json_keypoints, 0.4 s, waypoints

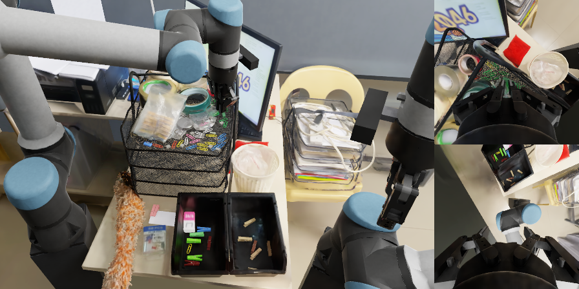R -128 -327 409, 0 -8 -100, 91 -41 3, 85. L 283 -31 268, 13 3 -99, -77 -63 -11, 10. Camera -448 -87 794, 73 6 -68, 10 -99 2
{"right": {"points": [-128.1, -317.0, 529.0, -176.1, -305.3, 407.7, -80.3, -348.0, 411.1]}, "left": {"points": [268.2, -34.5, 386.7, 271.8, -41.1, 265.9, 295.1, -21.8, 269.4]}}

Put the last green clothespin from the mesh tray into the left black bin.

{"right": {"points": [-128.1, -317.0, 529.0, -176.0, -305.4, 407.7, -80.3, -348.0, 411.1]}, "left": {"points": [254.9, -25.2, 385.7, 256.0, -32.4, 264.9, 284.2, -21.4, 268.4]}}
